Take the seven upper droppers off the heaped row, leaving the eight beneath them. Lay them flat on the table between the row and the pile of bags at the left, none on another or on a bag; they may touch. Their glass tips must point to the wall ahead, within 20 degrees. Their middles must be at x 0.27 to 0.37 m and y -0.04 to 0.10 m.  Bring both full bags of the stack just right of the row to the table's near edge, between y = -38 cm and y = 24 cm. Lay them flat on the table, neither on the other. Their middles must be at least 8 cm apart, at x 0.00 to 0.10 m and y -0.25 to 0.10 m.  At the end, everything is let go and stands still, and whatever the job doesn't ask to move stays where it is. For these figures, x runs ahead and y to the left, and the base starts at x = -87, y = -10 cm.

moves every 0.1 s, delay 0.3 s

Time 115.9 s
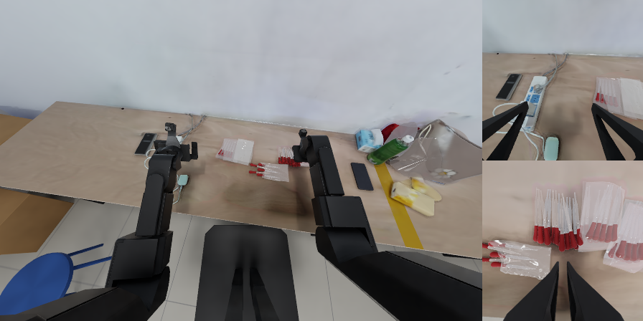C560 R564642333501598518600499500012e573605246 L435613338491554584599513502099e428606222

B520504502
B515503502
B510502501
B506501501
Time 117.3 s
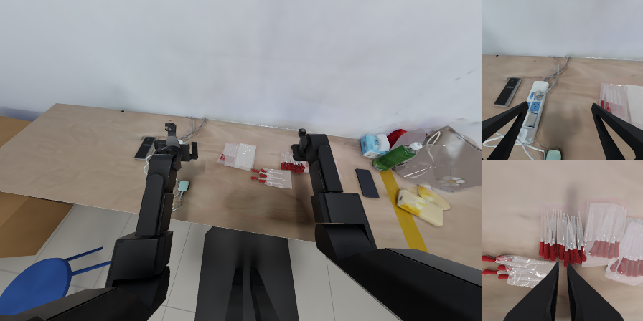C560 R563643335501599515600498500012e573604249 L435613337490554584599513503099e429606221

R486526500492499500500
R492520489495499500500
R498510490
R498508491e504501495
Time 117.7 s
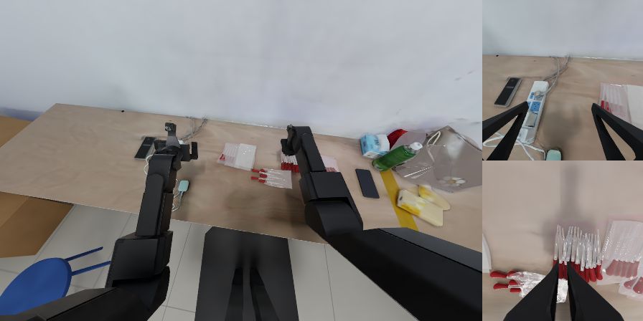C560 R555650344501600505600499501012e568601262 L435613337490554584599513503099e429606221

R498507492e504501495
R499506493
R503505494
R503505493
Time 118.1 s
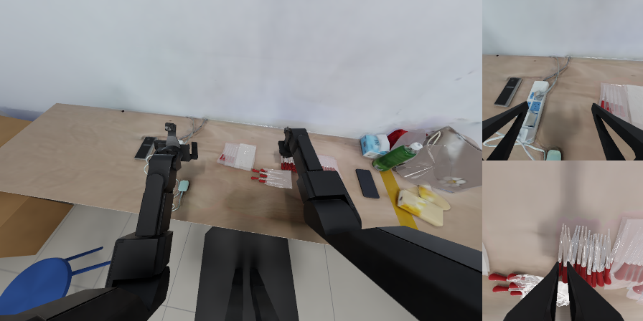C560 R552652343501600503600499501012e567600263 L435613337490554584599513503099e429606221

R502504494
R502502496
R501500500
hold
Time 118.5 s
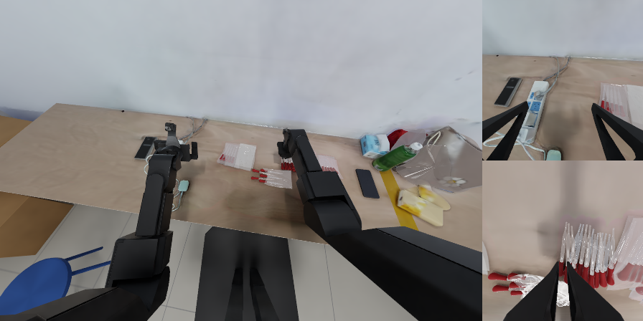C560 R552653342501600503600499502012e567600263 L435613337490554584599513503099e429606221

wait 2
R503498500
R506497500
R507497501
R503498500
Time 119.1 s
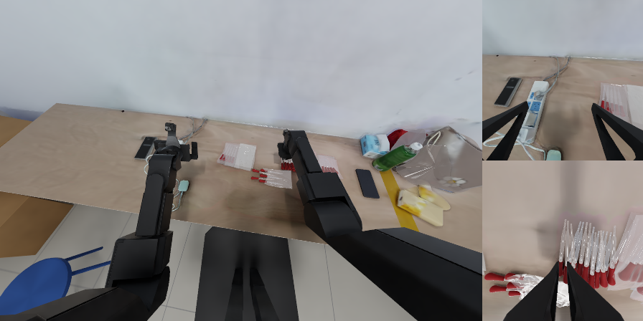C560 R552654341501600502600499502012e567601262 L435613337490554584599513503099e429606221

hold
R498499500
R498499500
R498499500
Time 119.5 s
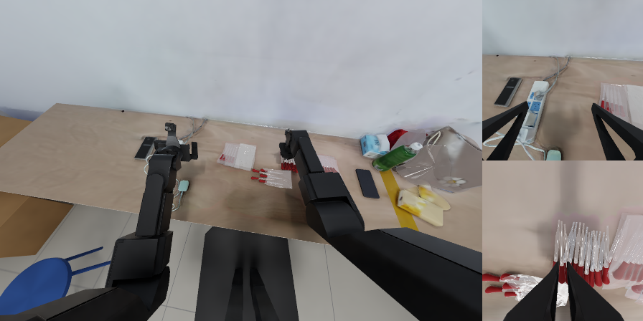C560 R555653342502600502600498502012e568600262 L435613337490554584599513503099e429606221

R498499500
R498499500
R498499500
hold
R498499500
R497499499
R498500499
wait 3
R499505494
R498509490498500500500
R498512486
R498511487497500500500
R498507490
